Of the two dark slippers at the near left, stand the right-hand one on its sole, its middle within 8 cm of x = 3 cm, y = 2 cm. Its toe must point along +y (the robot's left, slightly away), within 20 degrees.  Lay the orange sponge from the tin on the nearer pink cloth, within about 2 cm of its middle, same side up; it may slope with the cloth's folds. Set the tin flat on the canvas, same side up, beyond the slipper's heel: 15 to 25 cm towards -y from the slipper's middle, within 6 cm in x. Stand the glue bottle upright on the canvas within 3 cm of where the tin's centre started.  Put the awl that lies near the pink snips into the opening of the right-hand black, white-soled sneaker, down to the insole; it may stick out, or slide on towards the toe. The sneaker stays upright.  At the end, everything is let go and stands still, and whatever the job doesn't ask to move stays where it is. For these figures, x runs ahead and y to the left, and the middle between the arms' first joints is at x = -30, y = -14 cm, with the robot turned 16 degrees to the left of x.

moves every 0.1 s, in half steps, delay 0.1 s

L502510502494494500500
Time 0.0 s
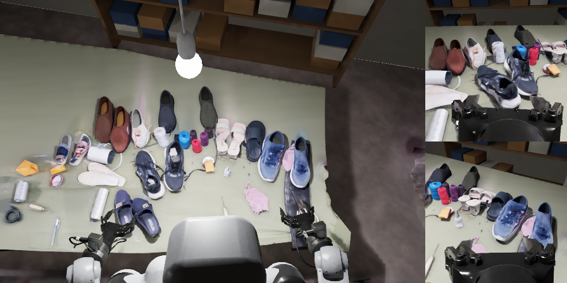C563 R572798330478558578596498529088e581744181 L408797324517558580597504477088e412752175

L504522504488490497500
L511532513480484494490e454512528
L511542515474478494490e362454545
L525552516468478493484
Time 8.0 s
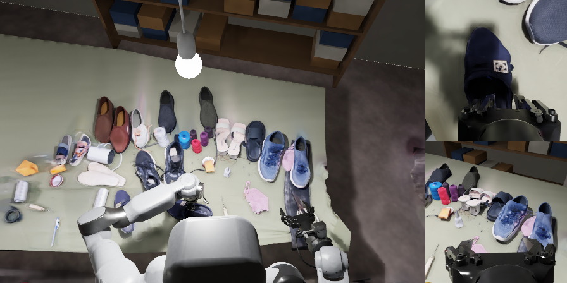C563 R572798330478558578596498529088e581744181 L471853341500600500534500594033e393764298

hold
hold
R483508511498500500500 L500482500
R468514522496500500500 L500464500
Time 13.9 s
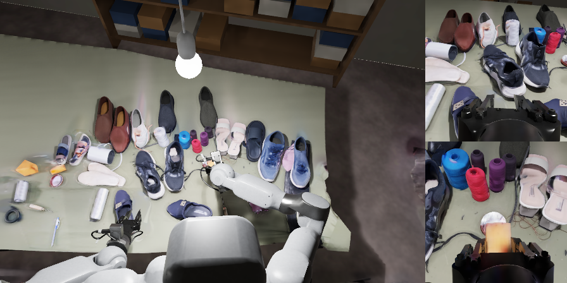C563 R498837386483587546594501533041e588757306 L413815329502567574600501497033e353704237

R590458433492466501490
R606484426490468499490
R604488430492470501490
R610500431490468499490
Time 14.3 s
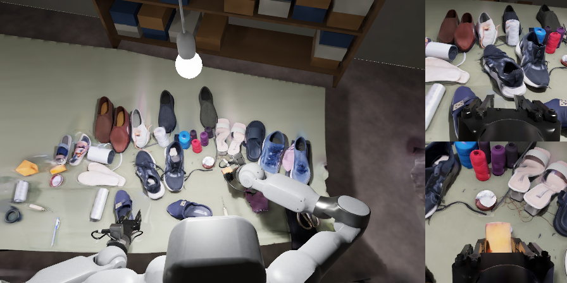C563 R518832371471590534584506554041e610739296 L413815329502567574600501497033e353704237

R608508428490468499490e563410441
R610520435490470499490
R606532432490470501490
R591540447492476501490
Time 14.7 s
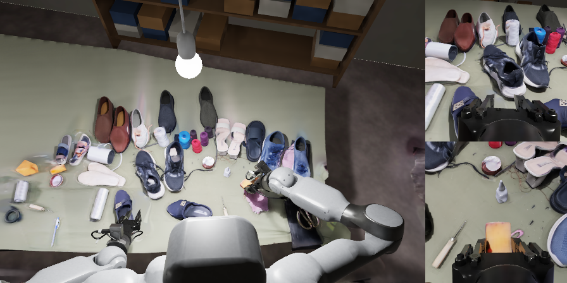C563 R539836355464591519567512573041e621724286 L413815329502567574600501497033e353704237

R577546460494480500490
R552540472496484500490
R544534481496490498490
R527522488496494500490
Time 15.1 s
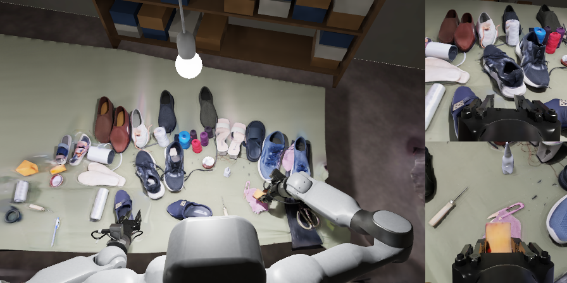C563 R550844348462592511557514581041e623721281 L413815329502567574600501497033e353704237

R519516491498496500490
R510508497
R504504498
hold
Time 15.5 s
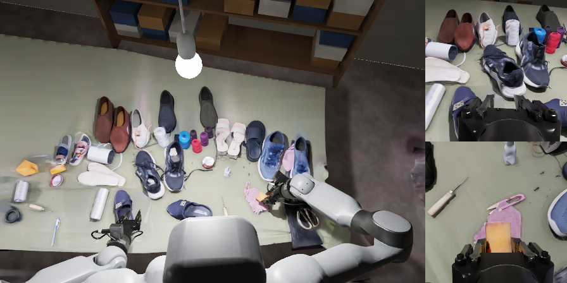C563 R553846347462592509556515581041e623722282 L413815329502567574600501497033e353704237

hold
R491514509
R481528516
R477542516
R483550515
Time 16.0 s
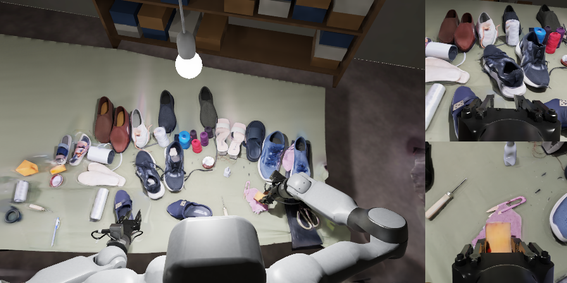C563 R549851349462592509556515582041e621725285 L413815329502567574600501497033e353704237

R493542507
R500530502
R504520502
R500514500
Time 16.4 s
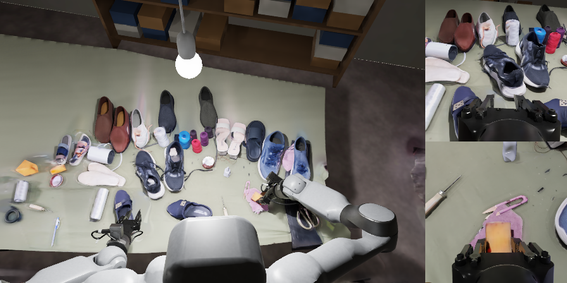C563 R548858350462592509556515582041e619728289 L413815329502567574600501497033e353704237

R500506502500500500522
R500502502500500500522
R500500502500500500519e497492510
R500500502500500500506e497492510
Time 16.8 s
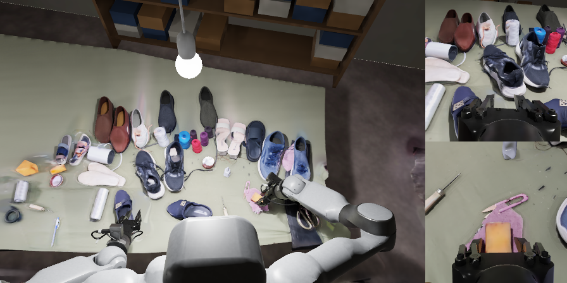C563 R548859350462592508556516581061e618729289 L413815329502567574600501497033e353704237

R502498504
hold
hold
hold
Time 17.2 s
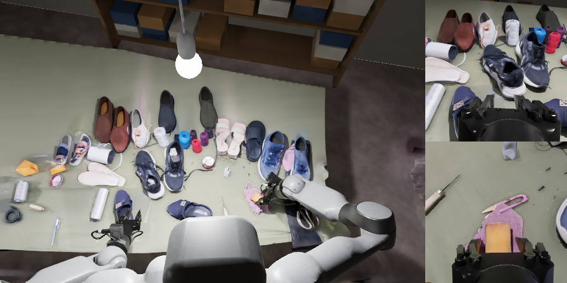C563 R548859350462592509556515582062e618728290 L413815329502567574600501497033e353704237

hold
hold
hold
hold
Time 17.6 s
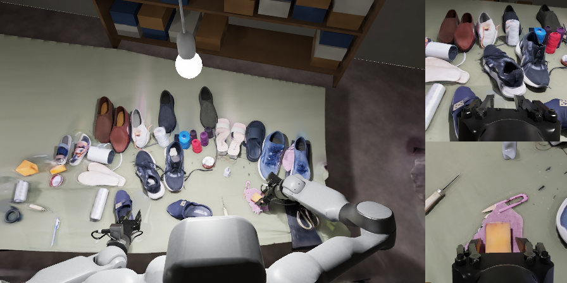C563 R548859350462592509556515582062e618727289 L413815329502567574600501497033e353704237

R500480498
R498462496
R489434489498512498500
R481416482496524494500
R433434464497536490490
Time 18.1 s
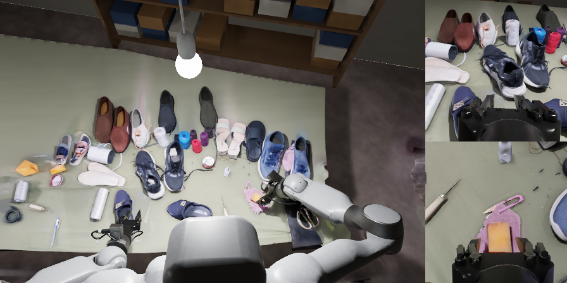C563 R549847349467594511565514575062e620725287 L413815329502567574600501497033e353704237

R390462447497546486490
R362484425491546485487
R362490425491552483492e437562587
R370492425491550483491e422566596
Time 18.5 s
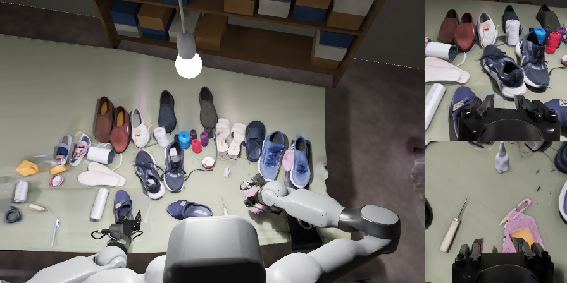C563 R530843343481596519587508549047e616730292 L413815329502567574600501497033e353704237

R388496423489544483494e412572593
R415498437491532487494e424560568
R437498463496518494500
R465500485498512496500
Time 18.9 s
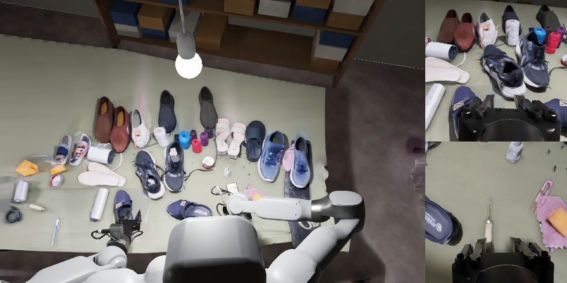C563 R513842332495598518597500525040e603741305 L413815329502567574600501497033e353704237

R473500488498508500500
R490500495
R494500496
hold
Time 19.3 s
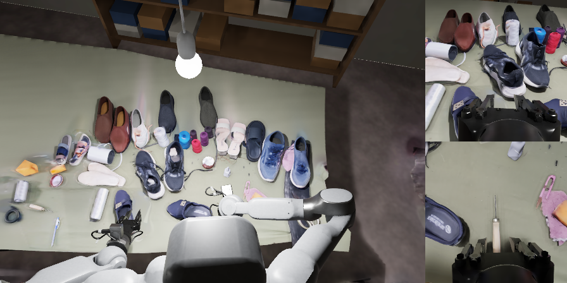C563 R510842331496598517598500521040e599744308 L413815329502567574600501497033e353704237

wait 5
R497516508
R497532516
R502558526
R501578532
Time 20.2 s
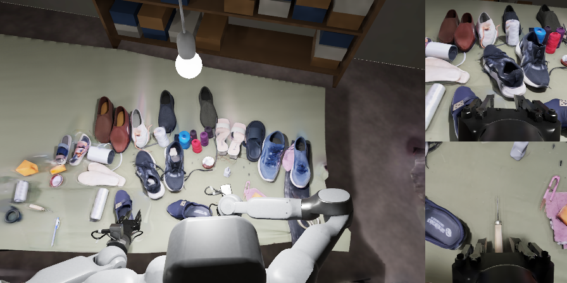C563 R509848333495598517598501521040e597746308 L413815329502567574600501497033e353704237

R504574524
R507560519
R505542510
R505532506
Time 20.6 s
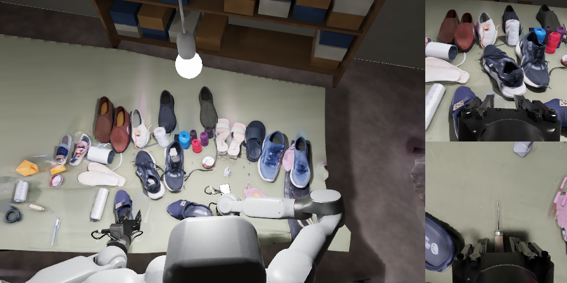C563 R509860337496598517598501521040e593750309 L413815329502567574600501497033e353704237

R504520504500500498461e495516494
R504514504500500498461e497514492
R502508502500500500474
R502504502500500500485
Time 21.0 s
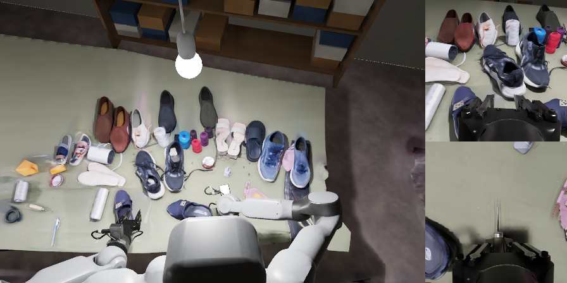C563 R508863338496598517598500521016e592752308 L413815329502567574600501497033e353704237

R504504500500500498485
R504504500500500498485
R504504500
R504504500
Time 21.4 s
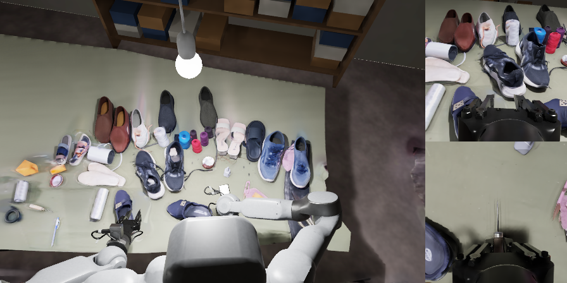C563 R508863338496598518598500521016e592752308 L413815329502567574600501497033e353704237

R504504500
R504504500
R504504500
R504504500
R504504500
R504504500
R504504500
R502484504
R500462506
R493426515504500502490
R486404519506500504490
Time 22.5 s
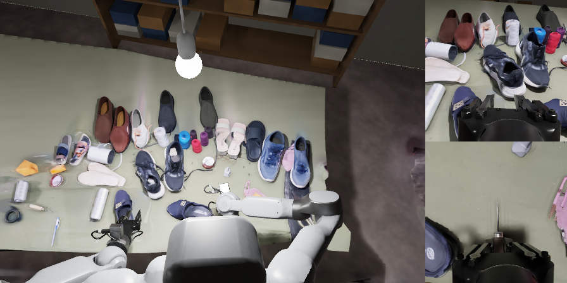C563 R508856339497598518598500520016e593750309 L413815329502567574600501497033e353704237

R480382522514502505490
R476368526521502508490e522476496
R456380547523502510490e501486508
R442396570523504510490
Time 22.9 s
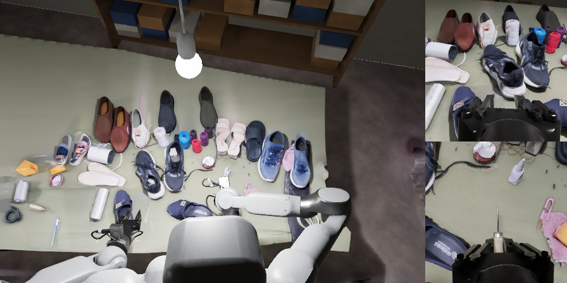C563 R504832345493595530598501518016e594745311 L413815329502567574600501497033e353704237

R426430592523504508490
R421458604523504508490
R423482610523504508490
R425490614523506508490
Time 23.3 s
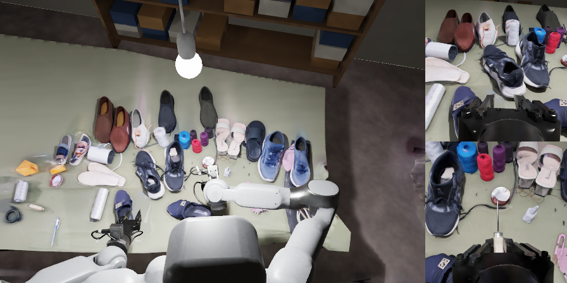C563 R487822365488588546599505516016e584746318 L413815329502567574600501497033e353704237

R425494614522506506490
R424494616522506506490
R424492616524506506490
R427494614522508506490
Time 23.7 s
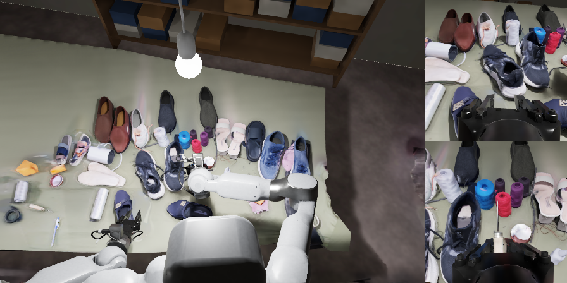C563 R470820388485579560599508514016e568749324 L413815329502567574600501497033e353704237

R427496614522508506490
R430494617524506506490e409524505
R444498602520506506490e420524500
R453504581514506505490
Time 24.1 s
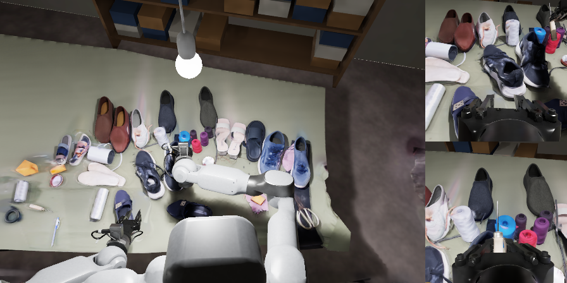C563 R453819409483568572598512513016e551752327 L413815329502567574600501497033e353704237

R467500566512506503490
R476498552510504501490
R485498537506502500490
R492496525504502500490
